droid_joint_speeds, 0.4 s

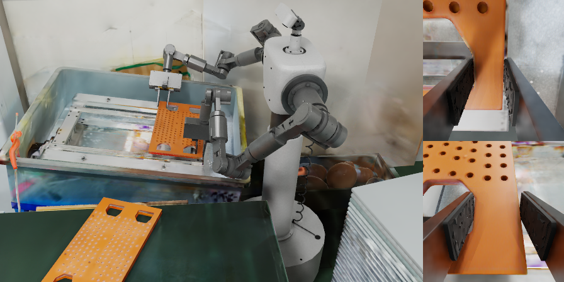R joints 140 -50 -98 -60 86 104 -84, 536 -413 27, 18 75 -64, 98 -13 13, 40. L joints -127 -110 165 -97 -29 113 7, 377 -27 -8, 11 -12 -99, -98 13 -12, 26. Camera 504 1620 1180, -9 -82 -56, -99 11 0

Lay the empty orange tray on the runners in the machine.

[-0.01, -0.01, -0.03, 0.08, -0.02, -0.04, -0.09, 1.00, 0.09, -0.01, -0.02, 0.06, 0.11, -0.04, 0.09, 1.00]
